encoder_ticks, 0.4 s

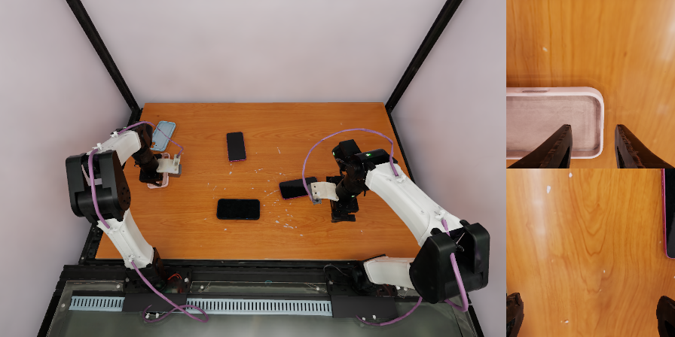R joints 15 76 58 -69 -7 -74, 204 -227 120, -1 13 -99, 100 -1 -1, 87. L joints 9 109 75 -57 -1 92, 334 363 45, -2 0 -100, -99 -13 2, 28. Camera -115 2 857, 52 2 -85, 1 -100 -2
2222,2918,2704,1260,1968,1209,87,2149,3289,2900,1401,2042,3098,28

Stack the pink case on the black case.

2222,2918,2704,1260,1968,1209,89,2148,3279,2856,1434,2041,3095,29
